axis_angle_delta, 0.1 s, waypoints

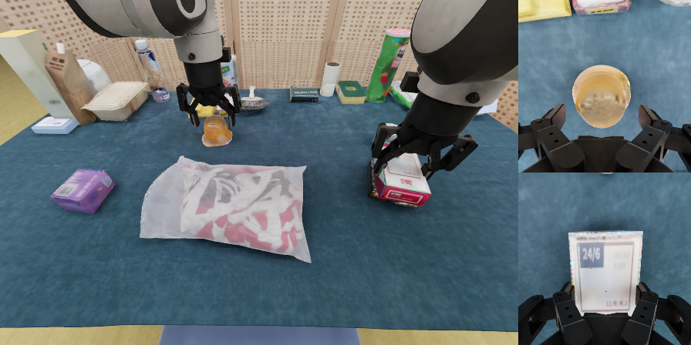R 385 -280 49, -3 1 -100, -32 -95 -1, 61. L 573 102 48, -2 0 -100, -12 -99 0, 84. Camera 113 -12 337, 70 0 -71, -1 -100 -2

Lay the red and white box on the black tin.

right position: 0.4 -0.4 -0.5; rotation: -0.44 -0.84 -0.32 1.7; gripper: 2.1
left position: 0.9 0.0 -1.6; rotation: 0.06 -0.98 0.16 1.2; gripper: 8.5
